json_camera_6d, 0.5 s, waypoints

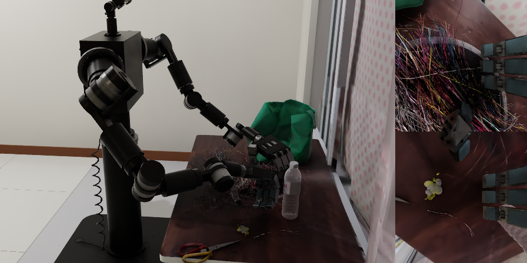R 197 282 1732, -13 99 -8, -98 -14 -11, 55, tips -111 -59 135, -117 -121 135, -93 -142 135, -69 -160 128. L 321 202 2004, 5 89 45, 92 13 -37, 49, tips -112 62 133, -113 118 134, -89 138 135, -64 155 126. Camera 913, 0 -94 -34
{"right": {"position": [0.197, 0.282, 1.732], "rotation": [0.122, -0.064, -0.990, -0.984, -0.142, -0.112], "gripper": 0.055, "thumb": [-0.111, -0.059, 0.135], "index": [-0.117, -0.121, 0.135], "middle": [-0.093, -0.142, 0.135], "ring": [-0.069, -0.160, 0.128]}, "left": {"position": [0.321, 0.202, 2.004], "rotation": [0.392, -0.430, 0.813, 0.919, 0.133, -0.372], "gripper": 0.049, "thumb": [-0.112, 0.062, 0.133], "index": [-0.113, 0.118, 0.134], "middle": [-0.089, 0.138, 0.135], "ring": [-0.064, 0.155, 0.126]}}

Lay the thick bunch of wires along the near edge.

{"right": {"position": [0.192, 0.285, 1.734], "rotation": [0.133, -0.066, -0.989, -0.981, -0.149, -0.122], "gripper": 0.054, "thumb": [-0.111, -0.059, 0.135], "index": [-0.117, -0.122, 0.135], "middle": [-0.094, -0.142, 0.135], "ring": [-0.069, -0.160, 0.128]}, "left": {"position": [0.319, 0.204, 2.003], "rotation": [0.397, -0.427, 0.812, 0.917, 0.139, -0.375], "gripper": 0.033, "thumb": [-0.112, 0.066, 0.131], "index": [-0.103, 0.106, 0.130], "middle": [-0.080, 0.125, 0.130], "ring": [-0.055, 0.142, 0.122]}}
